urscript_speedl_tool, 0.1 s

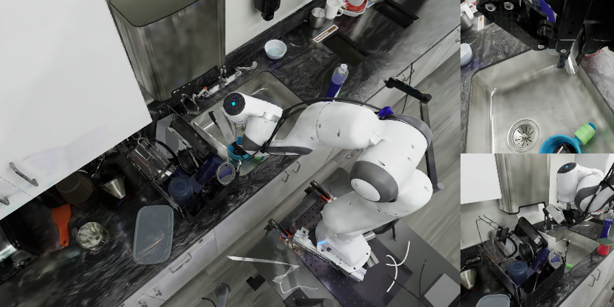R 85 1088 708, 21 89 41, 41 30 -86, 10. Camera 1491, 0 89 46, 100 0 0

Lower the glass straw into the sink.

speedl(in_tool([0.009, -0.014, 0.086, -0.09, 0.05, -0.02]), a=5)
rq_move(255)
